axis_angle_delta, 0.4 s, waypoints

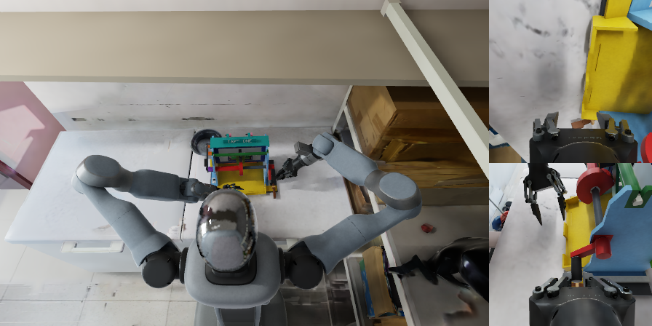R 451 -189 131, -3 57 -82, 100 5 0, 18. L 381 -22 71, 26 -70 -67, 95 5 31, 65. Camera -174 -43 1177, 56 1 -83, 1 -100 -1

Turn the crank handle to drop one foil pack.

right position: -1.4 0.0 3.1; rotation: 0.71 -0.55 0.43 0.3; gripper: 0.0
left position: 0.0 0.0 0.0; rotation: -0.28 0.95 -0.13 0.1; gripper: 6.5
